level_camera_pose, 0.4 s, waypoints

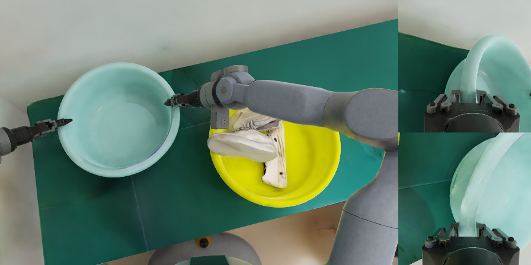R -88 949 396, -62 76 21, -78 -58 -22, 30. L -407 947 334, 55 66 51, 74 -67 6, 31. Camera 1085, 0 95 30, 100 0 0
R478737349438576521422442478030 L398737334555566551574433506031

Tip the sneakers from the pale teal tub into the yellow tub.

R478737349438576520422442477059 L398737333556566551574433507060
